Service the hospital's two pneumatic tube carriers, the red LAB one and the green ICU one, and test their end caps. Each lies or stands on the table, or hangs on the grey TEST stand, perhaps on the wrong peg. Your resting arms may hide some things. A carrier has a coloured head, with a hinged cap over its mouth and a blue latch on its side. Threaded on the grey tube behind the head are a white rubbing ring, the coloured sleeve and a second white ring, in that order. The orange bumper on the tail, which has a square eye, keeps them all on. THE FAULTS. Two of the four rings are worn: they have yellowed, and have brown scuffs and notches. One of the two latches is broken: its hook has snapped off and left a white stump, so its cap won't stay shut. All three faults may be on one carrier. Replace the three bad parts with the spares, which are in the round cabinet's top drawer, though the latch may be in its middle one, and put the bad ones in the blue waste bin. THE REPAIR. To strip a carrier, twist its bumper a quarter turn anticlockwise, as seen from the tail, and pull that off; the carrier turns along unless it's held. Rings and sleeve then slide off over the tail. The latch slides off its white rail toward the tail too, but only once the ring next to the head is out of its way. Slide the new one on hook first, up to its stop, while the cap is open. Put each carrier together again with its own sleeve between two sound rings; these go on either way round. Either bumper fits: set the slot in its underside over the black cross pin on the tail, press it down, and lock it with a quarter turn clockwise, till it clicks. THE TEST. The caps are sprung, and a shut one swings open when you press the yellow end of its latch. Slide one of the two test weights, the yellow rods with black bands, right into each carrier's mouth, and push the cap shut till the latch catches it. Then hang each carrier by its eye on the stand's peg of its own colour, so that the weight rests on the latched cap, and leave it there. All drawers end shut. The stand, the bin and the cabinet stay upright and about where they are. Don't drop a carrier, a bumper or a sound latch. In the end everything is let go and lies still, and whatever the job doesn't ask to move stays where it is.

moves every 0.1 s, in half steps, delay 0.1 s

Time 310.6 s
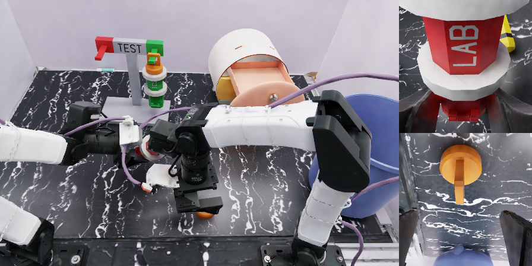C547 R513660346503600501480500598087 L473658379590535525511537408046

hold
R498512499501500504460
R496524501501500504460
R496536501501500504460
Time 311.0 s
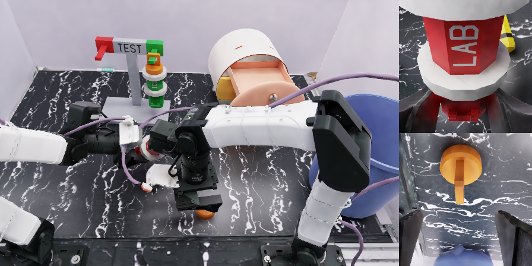C547 R513660346502600501480500598048 L473658379590535525511537408046

R500546500499498504485
R501542498499498502490
R500540500
R498536499
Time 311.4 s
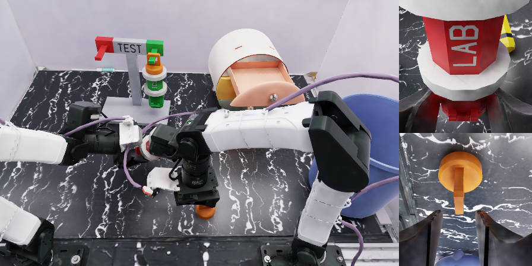C547 R513664346501600501480499598034 L473658379590535525511537408046

R500538500
R502536499
R502534499499500502500
R502534499
